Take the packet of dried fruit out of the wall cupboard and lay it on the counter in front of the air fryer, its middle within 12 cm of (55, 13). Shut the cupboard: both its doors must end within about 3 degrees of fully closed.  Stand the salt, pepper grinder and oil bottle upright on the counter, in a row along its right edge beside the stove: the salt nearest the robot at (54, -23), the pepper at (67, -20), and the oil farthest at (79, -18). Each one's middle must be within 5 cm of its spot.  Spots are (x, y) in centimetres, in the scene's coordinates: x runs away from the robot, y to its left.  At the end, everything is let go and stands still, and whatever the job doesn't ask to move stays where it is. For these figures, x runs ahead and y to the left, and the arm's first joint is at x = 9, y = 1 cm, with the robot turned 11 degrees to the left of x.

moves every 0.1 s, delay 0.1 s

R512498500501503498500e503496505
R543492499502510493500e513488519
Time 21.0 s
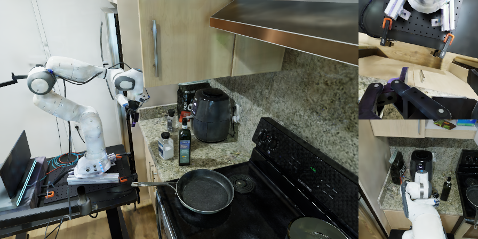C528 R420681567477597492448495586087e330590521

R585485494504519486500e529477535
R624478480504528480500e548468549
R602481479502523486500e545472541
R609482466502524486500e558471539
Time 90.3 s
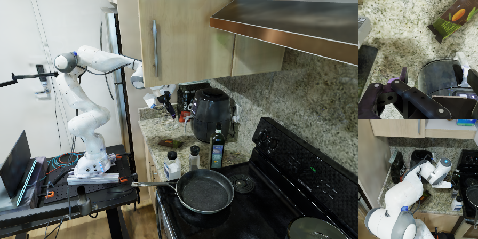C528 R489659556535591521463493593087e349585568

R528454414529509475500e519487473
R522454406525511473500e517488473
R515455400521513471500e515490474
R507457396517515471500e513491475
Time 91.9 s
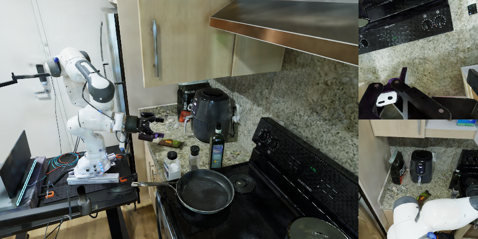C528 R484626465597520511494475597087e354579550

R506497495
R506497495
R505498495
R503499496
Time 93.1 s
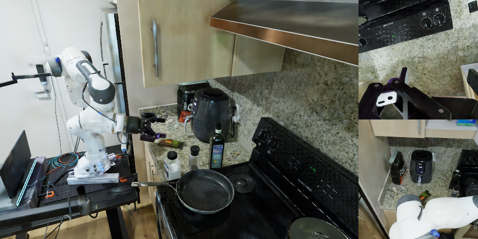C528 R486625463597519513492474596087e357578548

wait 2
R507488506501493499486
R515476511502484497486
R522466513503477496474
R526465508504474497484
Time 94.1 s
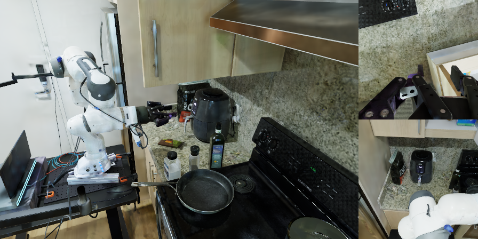C528 R493607472589507546457475587044e367577537

R535472506503471501472
R535471506502471501480
R535468507502471501477
R536465507503471500486
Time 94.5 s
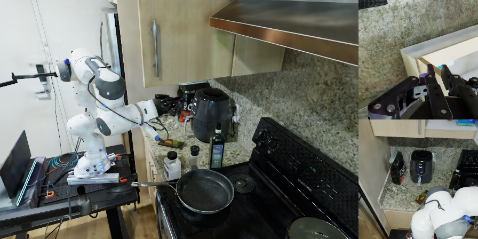C528 R501595476573501569434475571016e381579524

R535459509503471500484
R534456511504472500493
R528455517503474501500
R522456522503476502500
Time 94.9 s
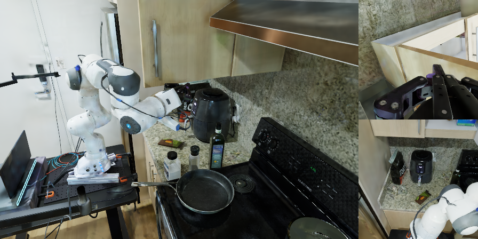C528 R508580481552494585416476549000e395585512

R509471529501485503500
R498486534499494504500
R491496534499500504500
R487500540499504505500
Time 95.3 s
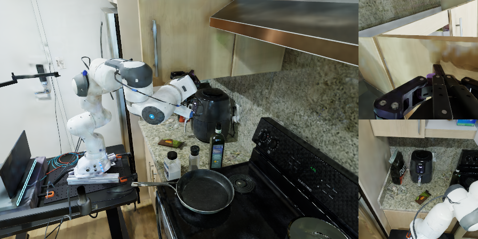C528 R511571488539491592410477536000e401590509

R486503549499506504500
R487503554500506503500
R489504560500507503500
R492506564500507503500
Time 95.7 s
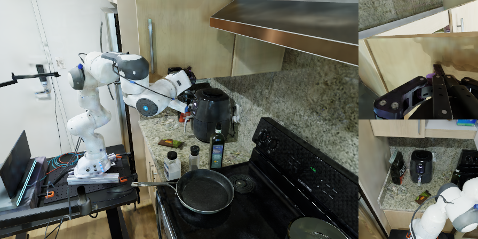C528 R509569497543492590411476540000e394584517

R495508560500507503500
R499510560500507503500
R502511559500508503500
R504512552499508503500
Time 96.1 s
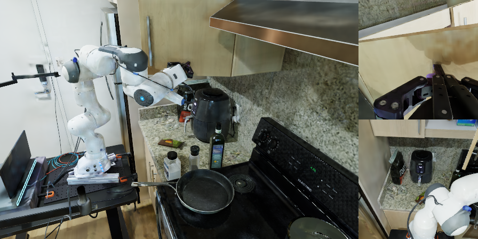C528 R509568512548491587414475545000e384579527

R508511551499508502500
R512511550499508502500
R513510545500508502500
R518510544500508502500
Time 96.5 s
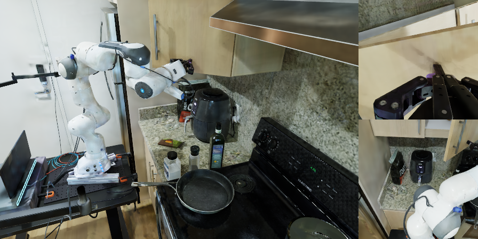C528 R512568525554493584417475550000e377577535

R522509544500508501500
R523509539500508501500
R527508538500508501500
R531508537500508501500
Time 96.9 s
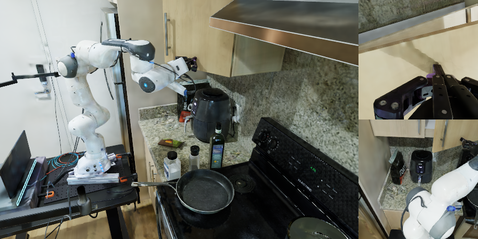C528 R519569536559493580421475556000e373577540

R529508531500507501500
R532508530500507501500
R537507528500508501500
R530506518500507501500
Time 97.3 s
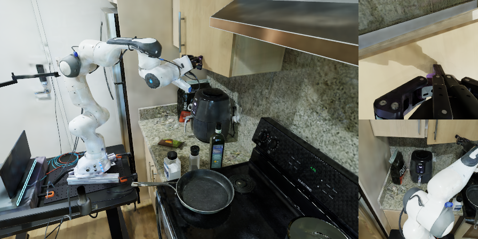C528 R527570546565493576425475561000e373577541

R527504513500504501500
R525502507
R521500501
R517500499
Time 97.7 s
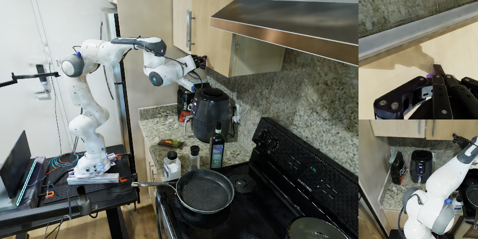C528 R532571551567493574427474564000e375577542

R514500499
R511500500
R500497489500502500535
R490494480500502500535
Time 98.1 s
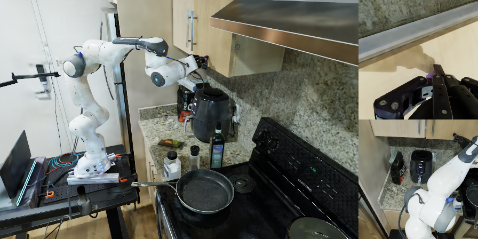C528 R534571550567493574427474564001e376577541

R485493476500501500532
R475478471500500501540
R466465469500499501540
R471471477499499502540
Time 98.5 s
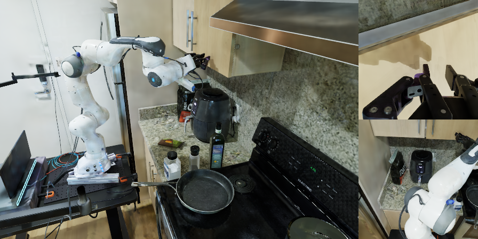C528 R531567543569491572428475565034e375577541

R479482487499499503540
R488495497499499504540
R494504502499498504531
R496506502499498504522
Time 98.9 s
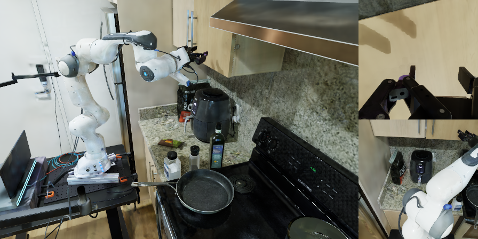C528 R526559538569490571429476566070e372577542

R497506502500498504513
R497505501500498503500
R498503500
R498502499
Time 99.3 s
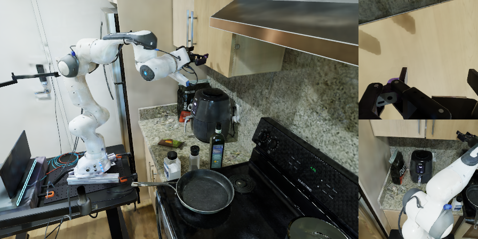C528 R526560539568493573428475565088e372577542

R499501498
hold
hold
hold
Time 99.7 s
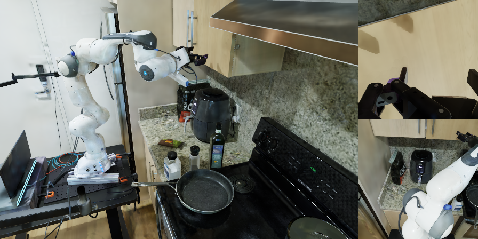C528 R525561539568493573428474565088e372577541

hold
hold
hold
hold
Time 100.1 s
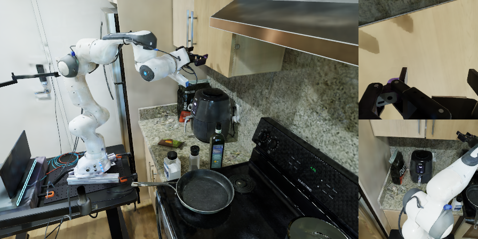C528 R525561539568493573428474565088e372577541

hold
hold
hold
hold
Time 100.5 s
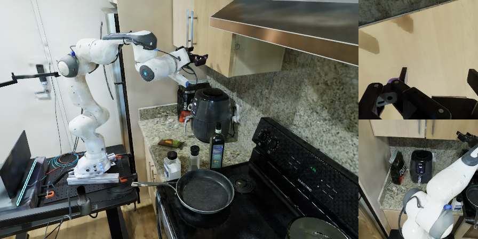C528 R525561539568493573428474564088e372577541

hold
hold
hold
hold
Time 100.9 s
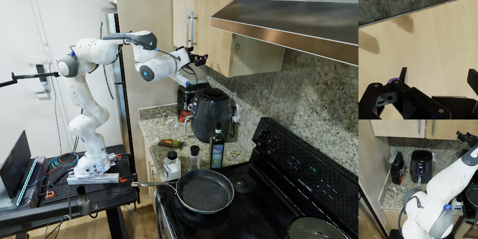C528 R525561539568493573428474564088e372577541

done
